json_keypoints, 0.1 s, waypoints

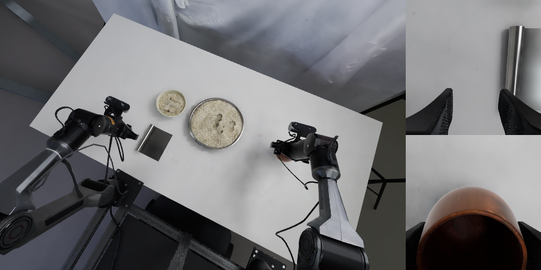R 420 -234 79, 10 1 -100, 16 -99 0, 75. L 225 355 114, 22 9 -97, 1 -100 -9, 37. Camera 168 -2 786, 24 12 -96, 44 -90 0
{"right": {"points": [408.1, -234.9, 198.0, 412.3, -186.7, 78.4, 427.4, -280.4, 78.8]}, "left": {"points": [199.2, 343.8, 230.5, 225.8, 326.3, 111.3, 225.0, 382.8, 116.4]}}

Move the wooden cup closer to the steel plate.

{"right": {"points": [407.5, -181.5, 191.7, 407.0, -141.5, 72.1, 428.7, -216.3, 72.3]}, "left": {"points": [199.3, 343.8, 230.5, 225.1, 325.9, 111.1, 224.1, 383.2, 116.2]}}
